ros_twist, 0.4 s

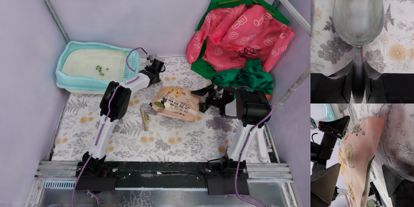R 387 -188 60, 60 73 -33, -35 -14 -93, 84. L 544 45 40, 74 1 -67, 5 -100 4, 18. Camera -177 7 959, 51 2 -86, 1 -100 -2

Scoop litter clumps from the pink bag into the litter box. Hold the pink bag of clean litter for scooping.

right_twist: {linear: {x: 0.000, y: 0.000, z: 0.000}, angular: {x: 0.00, y: 0.00, z: 0.00}}
right_gripper: {position: 0.084}
left_twist: {linear: {x: -0.001, y: 0.000, z: -0.002}, angular: {x: 0.01, y: 0.00, z: -0.01}}
left_gripper: {position: 0.000}
